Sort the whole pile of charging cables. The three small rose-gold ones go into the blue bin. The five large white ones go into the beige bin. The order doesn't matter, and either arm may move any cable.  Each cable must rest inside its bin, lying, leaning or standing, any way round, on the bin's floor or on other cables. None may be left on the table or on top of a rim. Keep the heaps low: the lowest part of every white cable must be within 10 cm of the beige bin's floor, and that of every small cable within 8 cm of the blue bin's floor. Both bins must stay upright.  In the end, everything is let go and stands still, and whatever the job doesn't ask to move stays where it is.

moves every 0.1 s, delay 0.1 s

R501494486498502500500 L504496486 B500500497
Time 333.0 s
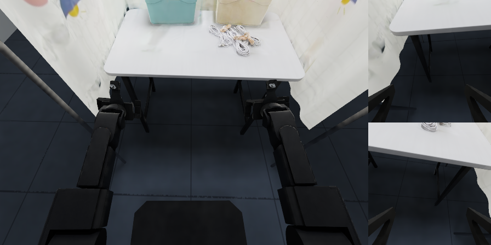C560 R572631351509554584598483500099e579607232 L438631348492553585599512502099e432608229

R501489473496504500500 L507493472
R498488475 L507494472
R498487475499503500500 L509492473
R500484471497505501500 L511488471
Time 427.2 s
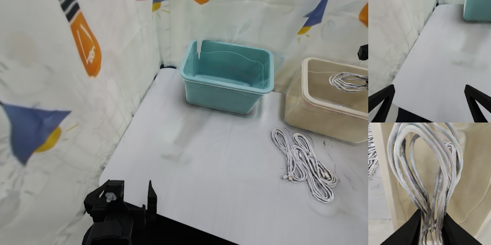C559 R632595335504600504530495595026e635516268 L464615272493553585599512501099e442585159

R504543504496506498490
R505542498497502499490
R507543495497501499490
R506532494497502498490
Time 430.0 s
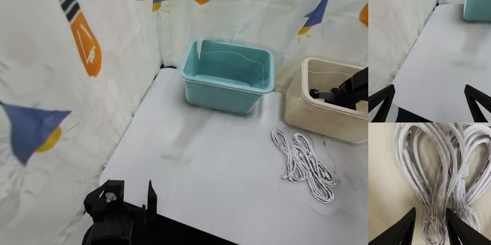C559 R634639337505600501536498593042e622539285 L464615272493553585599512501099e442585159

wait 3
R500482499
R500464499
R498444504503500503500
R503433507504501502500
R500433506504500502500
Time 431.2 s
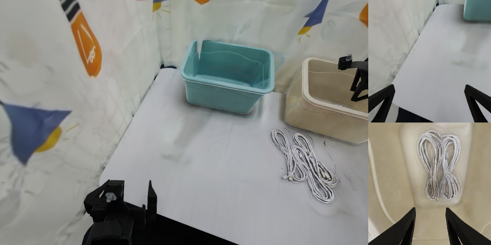C559 R631603336505600498543500590042e633522272 L464615272493553585599512501099e442585159

R469480481502510503521e516496468
R466493479501507505511
R465494480502507504500
R464494481503511503500
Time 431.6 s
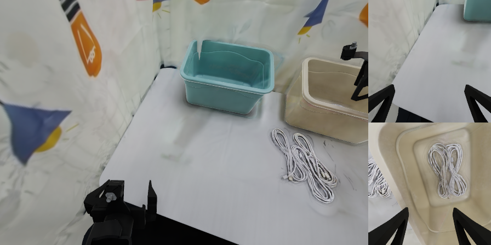C559 R623597331503600499556499583062e638519264 L464615272493553585599512501099e442585159

R467497479501508503500
R465497478501507504500
R465496480502510504500
R467496479502508503500
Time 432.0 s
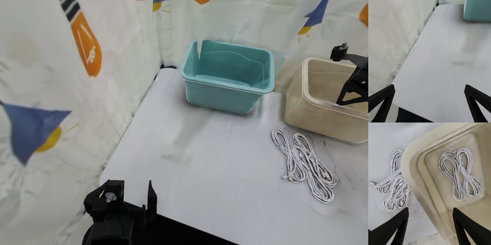C559 R610596325500600502572498569062e640519258 L464615272493553585599512501099e442585159

R467500479502509503500
R465502478503511504500
R470502479502507503500
R472507480501508503500
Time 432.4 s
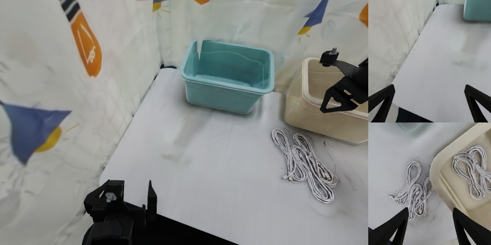C559 R598598319499600505583498555062e641520256 L464615272493553585599512501099e442585159

R472513483502513503500
R474513482500507503500
R473518485501505504500
R478525490502509503500
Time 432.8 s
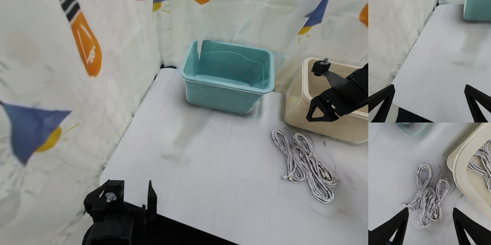C559 R591603315498599510592498539062e640523257 L464615272493553585599512501099e442585159

R479530484499508502500
R483516489499503502500
R488512493500501502500
R494513497501503502500
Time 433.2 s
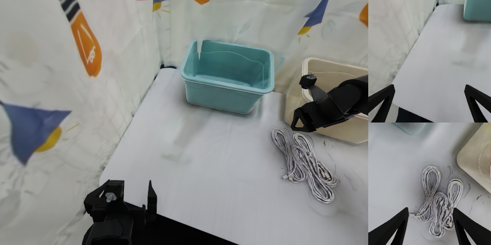C559 R586612312498599512596499529062e638529262 L464615272493553585599512501099e442585159

R493517493499503502500
R495514496500503501500
R497510498500503501500
R498508499
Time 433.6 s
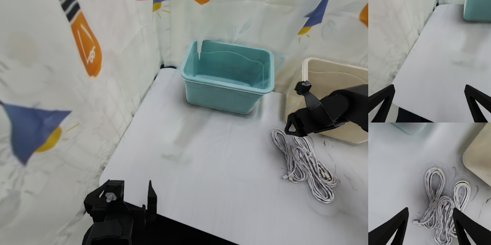C559 R584617311497599514597500525062e638531263 L464615272493553585599512501099e442585159

R499507499499502500500
R499507499500503500500
R498508499
R498508498499502501500
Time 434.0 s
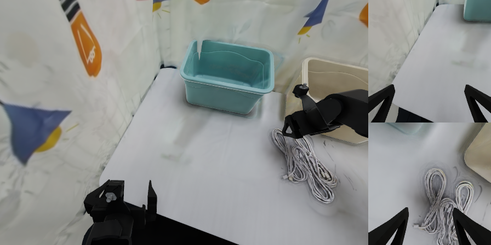C559 R584621310497599514598500522062e637534265 L464615272493553585599512501099e442585159

R499504500
hold
hold
hold
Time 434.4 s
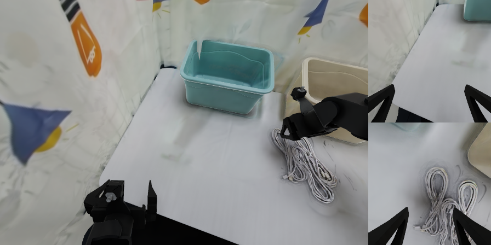C559 R584623310497599513598500521062e636535265 L464615272493553585599512501099e442585159

hold
hold
R504510500497501497500
R508520499494502494500
R509527499493502492500
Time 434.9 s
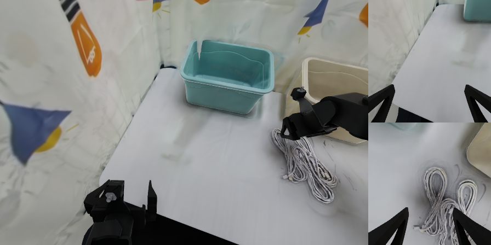C559 R585625310499599511598499519062e635536266 L464615272493553585599512501099e442585159

R510529497492502492500
R507526497495501495500
R505522499498501497500
R504520498
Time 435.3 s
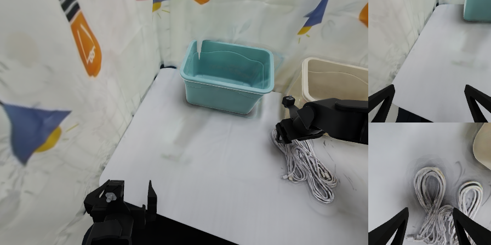C559 R587635310507600503598492517062e631541272 L464615272493553585599512501099e442585159

R503520499
R502520498
R502519497
R501512497
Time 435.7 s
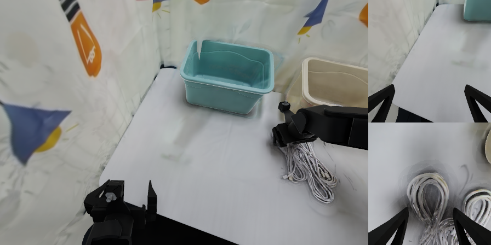C559 R587641310508600503598491516062e629545274 L464615272493553585599512501099e442585159

R501505497
R500504497499500500460
R499504497499500500460
R501490495499500499460
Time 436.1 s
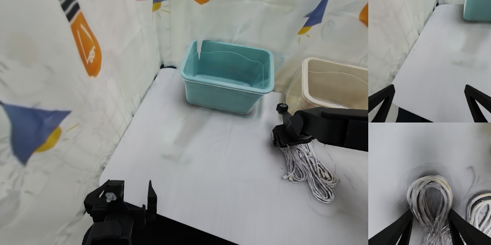C559 R587643310508600503598492517046e629546274 L464615272493553585599512501099e442585159

R501476493499500499460
R496462493500494501460e513482486
R499452497502491501460e517475481
R499449495502487502490
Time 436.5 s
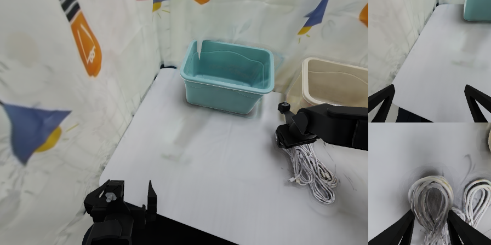C559 R587636307510600499597491521044e631542272 L464615272493553585599512501099e442585159

R497444497503482501490
R498463498503489501490
R499486496502497501490
R500498494
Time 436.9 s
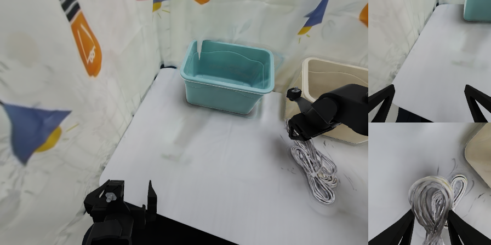C559 R586620307508600504593491536044e636533267 L464615272493553585599512501099e442585159

R499498495
R500498496
R500498496
R501499496
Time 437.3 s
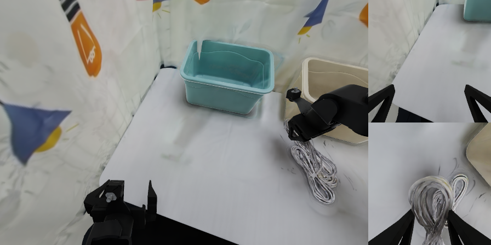C559 R586620307508600504593491537044e636533267 L464615272493553585599512501099e442585159

R502499498
hold
hold
hold
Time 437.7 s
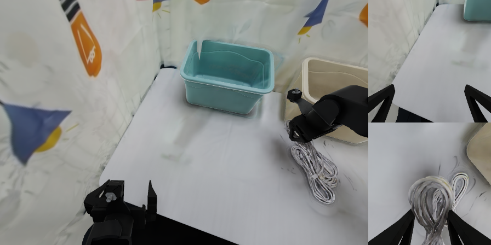C559 R586619306508600504593491537044e636532266 L464615272493553585599512501099e442585159

hold
R502480501500496500490
R503461503501491500490
R510444515505488500490
R515441519505486500490
R525448530506485500490
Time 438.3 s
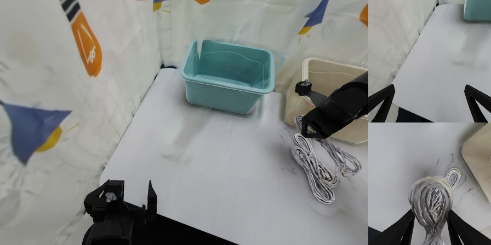C559 R589606305508600502585492552044e639525260 L464615272493553585599512501099e442585159

R534457536506484500490
R541475538505490499490
R540486536505494499490
R537492533504493500490
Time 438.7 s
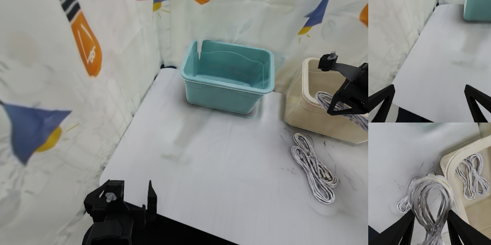C559 R598593315505599509568490572044e642518253 L464615272493553585599512501099e442585159

R527492526503497500490
R528492528503498499490
R527495529503492500490
R533495535504493500490
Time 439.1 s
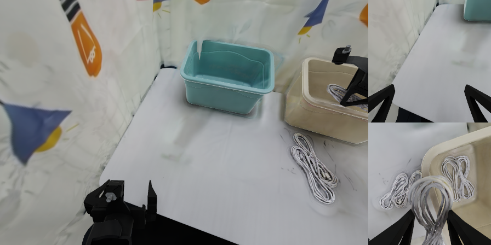C559 R609592322503599511559490580044e642517253 L464615272493553585599512501099e442585159

R523494530504496500490
R523493530503496500490
R524494531503491500490
R531493537504493500490
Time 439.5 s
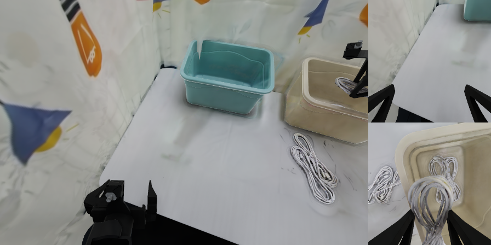C559 R618592330501599513548488587044e640517257 L464615272493553585599512501099e442585159

R523493528503497500490
R522501527503497500490
R521509527503492501490
R523514530502494501490
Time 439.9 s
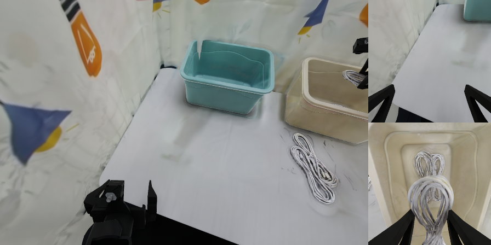C559 R627593338499599516538486591044e638518263 L464615272493553585599512501099e442585159

R515510520
R506518511
R502528507501500502490
R501540504
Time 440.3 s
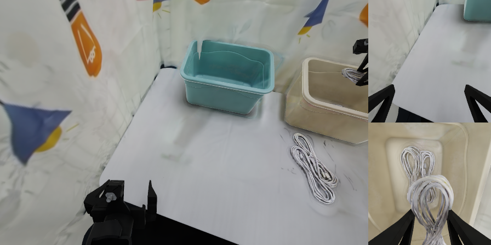C559 R634599345497598519532483593044e634521271 L464615272493553585599512501099e442585159

R498528504e493518511
R497526505e493518510
R496530507
R497536504
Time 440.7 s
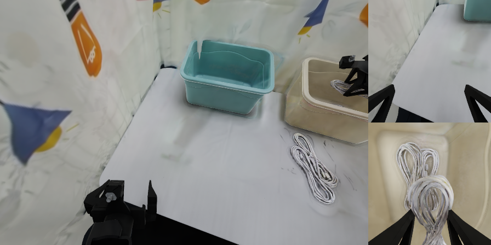C559 R634612345497598518532484593044e632527274 L464615272493553585599512501099e442585159

R496529503
R498523503
R499521503
R499522501
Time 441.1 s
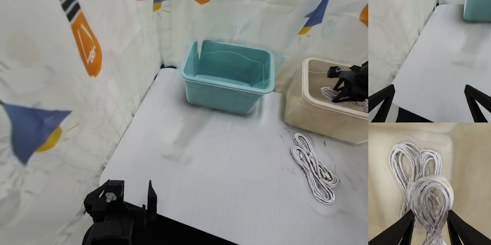C559 R634621346496598519532483593044e630532277 L464615272493553585599512501099e442585159

R498520501
R498515503
R498512503
R498511502
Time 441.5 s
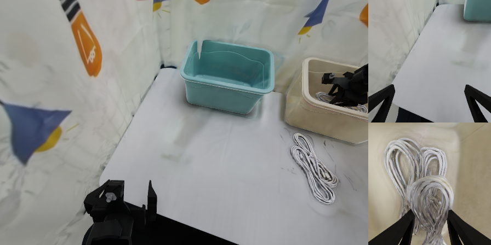C559 R634627346496598519532483593044e628535279 L464615272493553585599512501099e442585159

R498511501
R498511502
R497511503
R497509503
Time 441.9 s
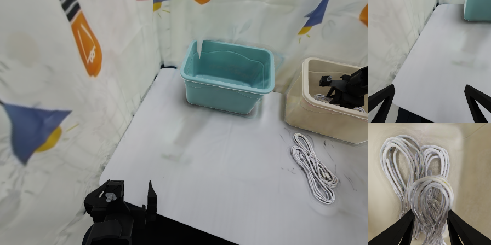C559 R634630346496598519532483593044e627537280 L464615272493553585599512501099e442585159

R497506502499500499518
R498504502500500499518
R497503502500500500516
R496503501
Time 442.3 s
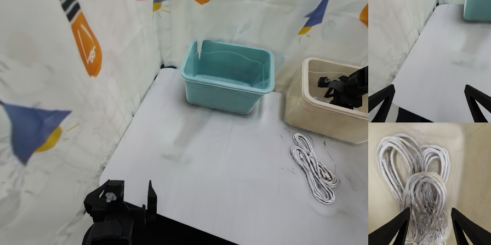C559 R634631347497598519532483593057e626537281 L464615272493553585599512501099e442585159

R496503501
R496503501
R497502501
hold
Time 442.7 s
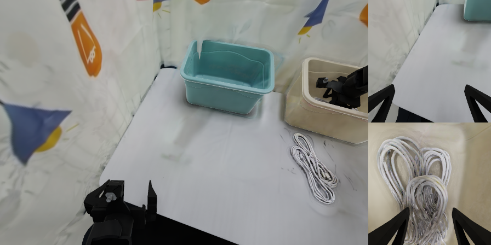C559 R633632347496598519532483593060e626538281 L464615272493553585599512501099e442585159

hold
hold
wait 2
R500480501
R500461501
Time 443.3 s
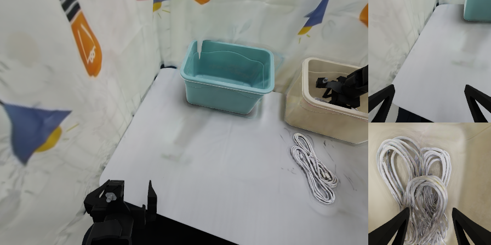C559 R633632346497599517532485593060e626537280 L464615272493553585599512501099e442585159

R500440505503499501500
R504428507505500501500
R500431500503495500500
R494436494502490500500
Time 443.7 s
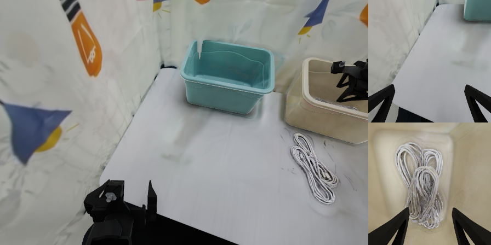C559 R633613345497599515532487594060e631528275 L464615272493553585599512501099e442585159

R488451488502485500472
R487464482502481499472
R486479476500480498485
R484484477500480498500
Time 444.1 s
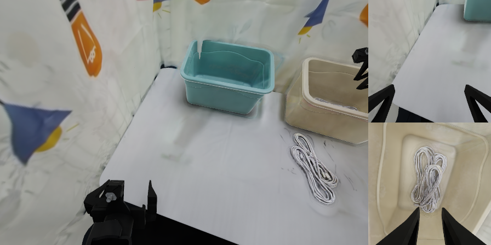C559 R630598339496599513511488599030e636521268 L464615272493553585599512501099e442585159

R483487478501479498500
R483490476501479497500
R484492474500479497500
R485493474500478497500
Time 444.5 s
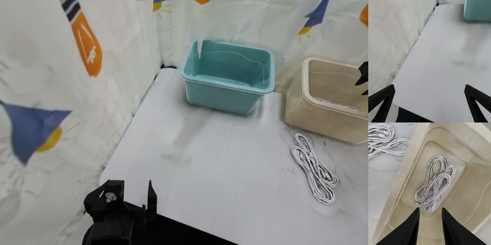C559 R625594330496599511482488598031e639518261 L464615272493553585599512501099e442585159

R484495474500479498500
R484497475500479498500
R486501475500479497500
R486502476501479497500
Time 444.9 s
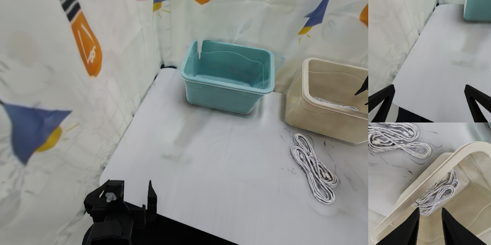C559 R620594322497600509454491588031e640516256 L464615272493553585599512501099e442585159

R487504477501479497500
R488506477500480498500
R488509479500480498500
R489510480501480498500
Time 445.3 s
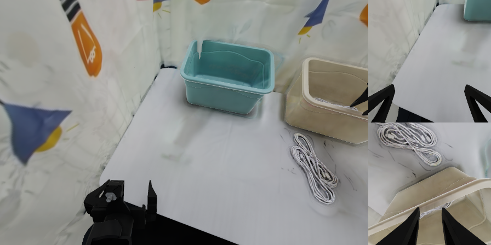C559 R616597315500600510430493571031e642514252 L464615272493553585599512501099e442585159

R490512480501481498500
R491513481501481498500
R492516482500481498500
R493519482500481498500
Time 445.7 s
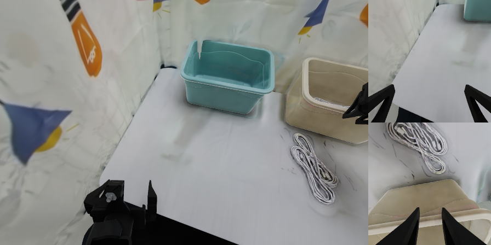C559 R613602311501599513412495547031e642515250 L464615272493553585599512501099e442585159

R494524481499481498500
R495526481499482499500
R496525484500483499500
R500521486500487498500
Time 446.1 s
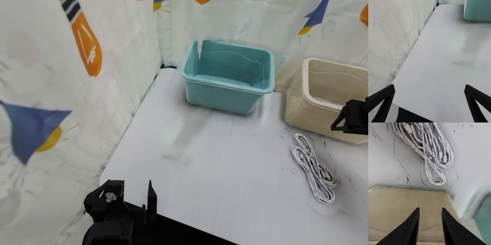C559 R610611307500599515402497519031e642516250 L464615272493553585599512501099e442585159

R501517488500490499500
R502510493500495499500e502507494
R504508494499497499500e502507494
R502507497501495500500
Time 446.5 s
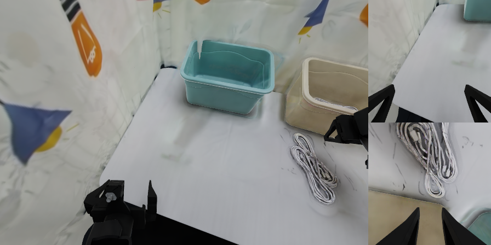C559 R608618303499599514400498505031e642519251 L464615272493553585599512501099e442585159

R506504500502495499500
R505507496501496499500
R505507495501497499500
R504508494500496499500
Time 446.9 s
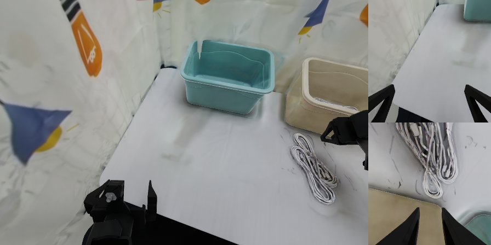C559 R608620304498598517400498498031e642520251 L464615272493553585599512501099e442585159

R504508494499496499500
R504505496
R504502497
R502500498
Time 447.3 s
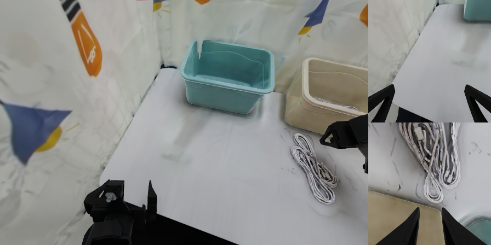C559 R609622303498599517400499493031e642521251 L464615272493553585599512501099e442585159

R502500497
R502500498
R501500498
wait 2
R502510507504503500500
R505521516508506500500
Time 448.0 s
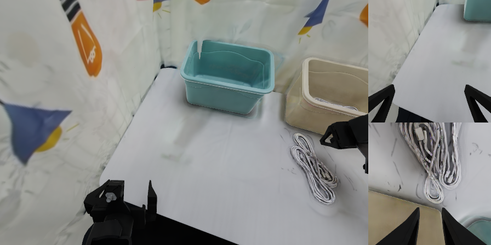C559 R609623304498598519400499494031e642521252 L464615272493553585599512501099e442585159

R507529516506507499500
R505528519506506499500
R503524513504504499500
R503521507
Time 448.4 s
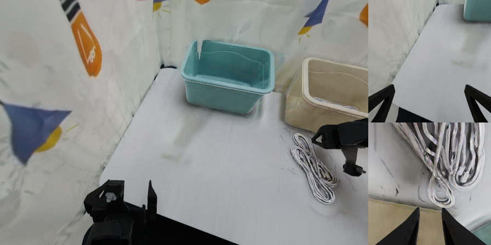C559 R611632308500596528400499502031e640526258 L464615272493553585599512501099e442585159

R501518505e496515507
R500518505e496515506
R499518503
R498517505
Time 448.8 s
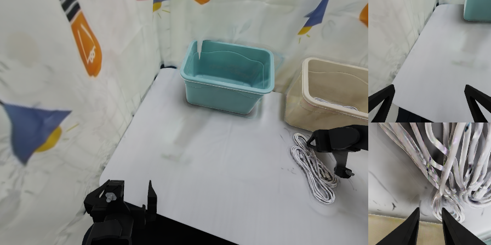C559 R613641309502596528400501504031e639532261 L464615272493553585599512501099e442585159

R498510504
R498506504
R499505503
R499504504
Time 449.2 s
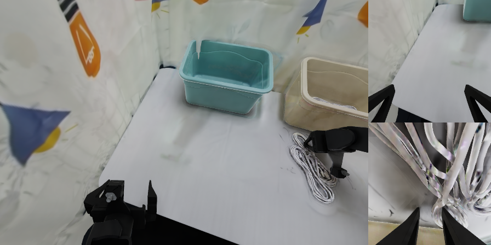C559 R612643309501596529400500504031e638533262 L464615272493553585599512501099e442585159

R499504504501501500469
R499504504501501500469
R497504501499500500483
R497504501499499500487
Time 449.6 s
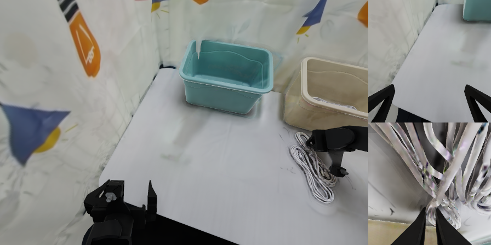C559 R613643310501595530400500505013e638534262 L464615272493553585599512501099e442585159

R497503501500499500487
R497503501500500500487
R496493498
R495483495
R494471493
R494463493501501501490
